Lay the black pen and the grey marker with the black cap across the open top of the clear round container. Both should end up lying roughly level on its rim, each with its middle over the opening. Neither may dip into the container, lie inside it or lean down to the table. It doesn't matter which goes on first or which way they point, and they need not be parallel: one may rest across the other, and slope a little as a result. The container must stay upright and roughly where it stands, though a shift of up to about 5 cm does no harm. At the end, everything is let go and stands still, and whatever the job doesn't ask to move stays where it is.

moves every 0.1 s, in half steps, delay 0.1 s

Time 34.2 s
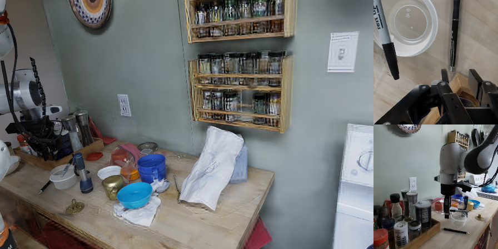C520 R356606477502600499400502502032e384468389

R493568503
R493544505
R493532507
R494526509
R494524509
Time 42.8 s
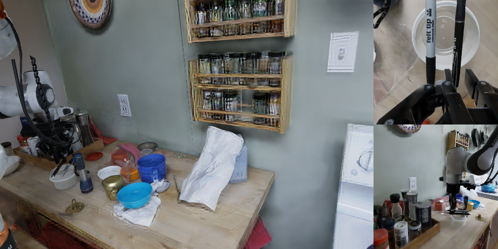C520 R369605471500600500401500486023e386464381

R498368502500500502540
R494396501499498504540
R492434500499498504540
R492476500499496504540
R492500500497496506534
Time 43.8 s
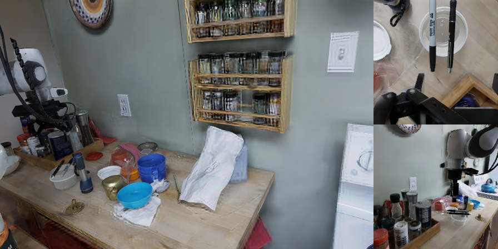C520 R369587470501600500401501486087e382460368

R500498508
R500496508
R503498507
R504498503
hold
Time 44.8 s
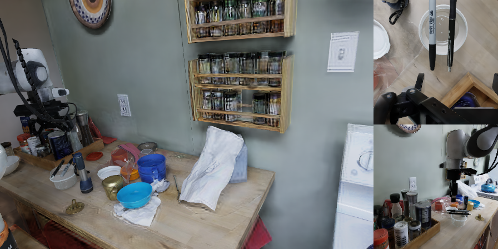C520 R369587471500600500401500486087e383461370

hold
hold
hold
hold
hold
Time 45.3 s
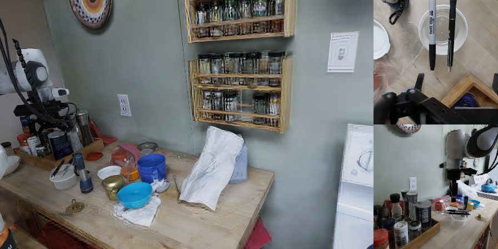C520 R369587471500600500401500486087e383461370

hold
hold
hold
hold
hold
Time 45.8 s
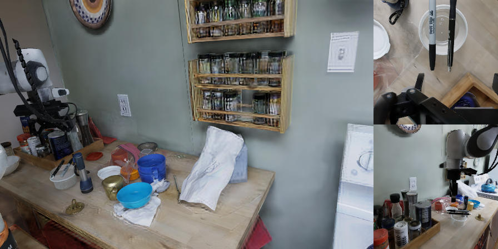C520 R369587471500600500401500486087e383461370

done
